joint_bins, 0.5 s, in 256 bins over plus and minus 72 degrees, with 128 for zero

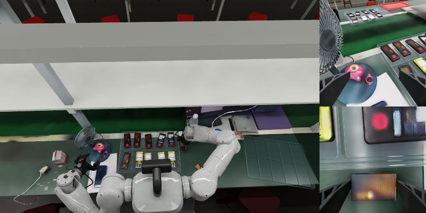R joints -3 -44 -44 -86 43 22 32, 391 -231 15, 2 17 -99, 100 -8 0, 69. L joints 121 -79 -153 -120 2 28 -83, 261 415 216, 76 -31 -57, -39 -92 -1, 90. Camera -135 3 1391, 55 -4 -83, -6 -100 1

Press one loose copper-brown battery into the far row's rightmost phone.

133 130 128 123 128 131 130 164 128 128 128 128 128 128 128 255
